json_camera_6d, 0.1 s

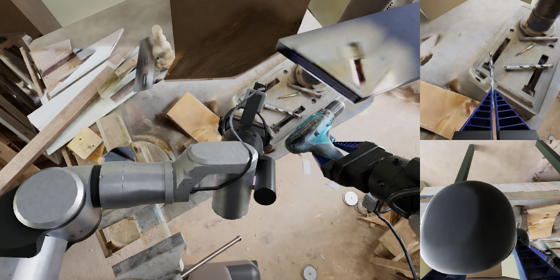R 280 26 632, -25 -22 94, -88 45 -13, 57. L 100 -59 680, 23 -48 85, 95 31 -8, 6. Camera 729, 0 -28 -96
{"right": {"position": [0.280, 0.026, 0.632], "rotation": [0.399, 0.864, 0.306, -0.881, 0.453, -0.132], "gripper": 0.057}, "left": {"position": [0.100, -0.059, 0.680], "rotation": [0.221, -0.821, -0.527, 0.948, 0.308, -0.083], "gripper": 0.006}}

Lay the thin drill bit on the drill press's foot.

{"right": {"position": [0.280, 0.026, 0.632], "rotation": [0.400, 0.864, 0.306, -0.881, 0.454, -0.131], "gripper": 0.016}, "left": {"position": [0.105, -0.066, 0.689], "rotation": [0.270, -0.809, -0.523, 0.920, 0.377, -0.109], "gripper": 0.003}}
